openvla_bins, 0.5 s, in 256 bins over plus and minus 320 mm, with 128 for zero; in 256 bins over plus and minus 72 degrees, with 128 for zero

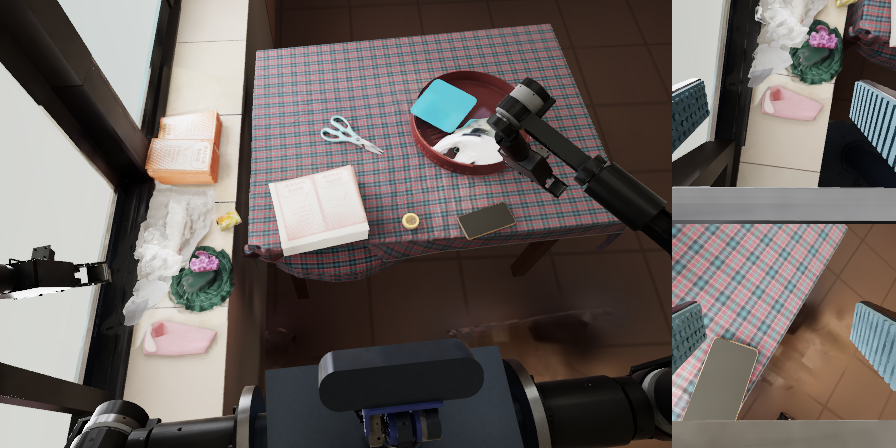R 501 -99 1169, 56 23 80, 58 58 -57, 84. L -452 102 854, 0 13 99, 98 -18 3, 84. Camera 1212, -2 -44 -90

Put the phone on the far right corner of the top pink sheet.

108 142 157 146 139 145 255 128 128 128 128 128 128 255
